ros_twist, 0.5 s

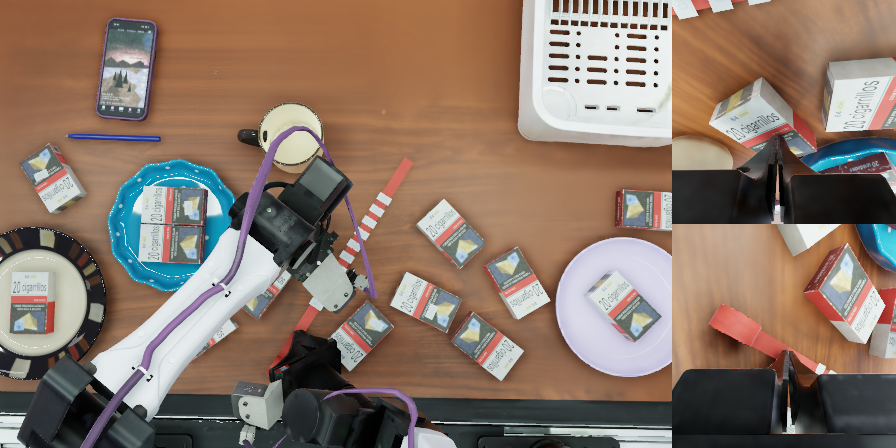R 171 55 18, 38 64 -66, 86 1 50, 0. L 338 78 35, 0 -1 -100, -74 67 -1, 0. Camera 278 -22 844, 8 2 -100, 0 -100 -2

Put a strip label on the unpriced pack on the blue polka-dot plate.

right_twist: {linear: {x: 0.000, y: 0.000, z: 0.000}, angular: {x: 0.00, y: 0.00, z: 0.00}}
right_gripper: {position: 0.001}
left_twist: {linear: {x: 0.008, y: -0.026, z: 0.086}, angular: {x: -0.12, y: -0.03, z: 0.26}}
left_gripper: {position: 0.000}
